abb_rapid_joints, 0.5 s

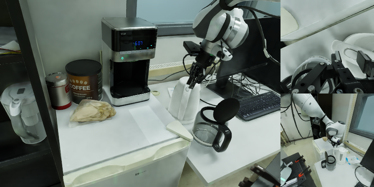R joints 6 23 -24 -117 35 137 84, 592 -141 258, 14 20 -97, 82 -57 0, 34. Camera 163 500 657, 66 -53 -54, -59 -80 7
MoveAbsJ [5.5,23.1,-23.7,-116.9,35.2,136.7,84.5], vmax, fine, tool0;
g_MoveTo 34.3;

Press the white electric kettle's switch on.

MoveAbsJ [4.9,25.6,-22.9,-116.3,36.6,138.2,83.2], vmax, fine, tool0;
g_MoveTo 34.1;
